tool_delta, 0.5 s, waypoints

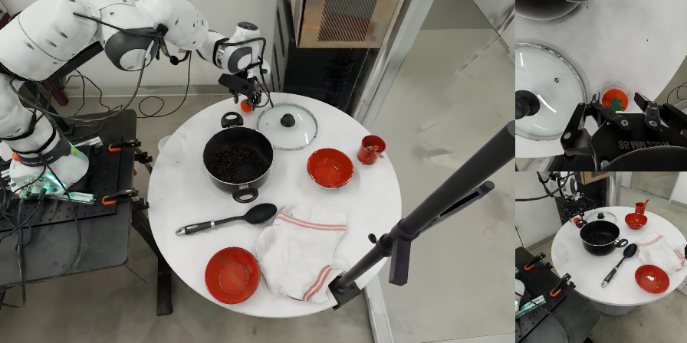R -54 912 900, -7 99 -10, -85 0 53, 79. Camera 939, 0 85 53, 100 0 0

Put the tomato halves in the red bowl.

R488495508501499498498
